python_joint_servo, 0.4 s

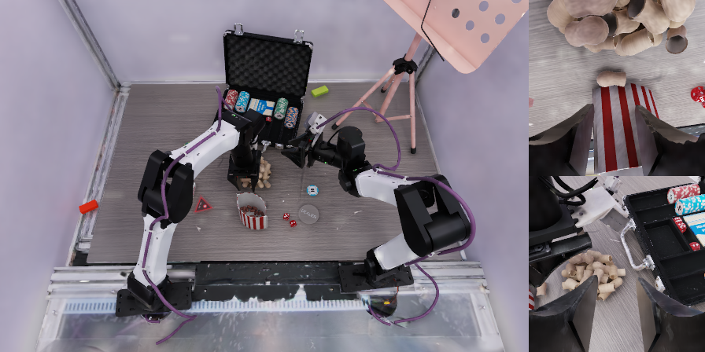R joints 14 86 34 41 -40 -6, 357 -101 165, 56 82 -14, 82 -57 -1, 38. L joints -38 127 106 -68 6 -27, 295 31 67, -5 -10 -99, -18 -98 10, 41. Camera -154 18 955, 47 -4 -88, -10 -99 0
right.servo_j([0.247, 1.501, 0.601, 0.716, -0.702, -0.111])
right.gripper.move(0.038)
left.servo_j([-0.663, 2.212, 1.847, -1.183, 0.104, -0.478])
left.gripper.move(0.041)

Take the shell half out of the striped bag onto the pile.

left.servo_j([-0.667, 2.223, 1.817, -1.154, 0.102, -0.474])
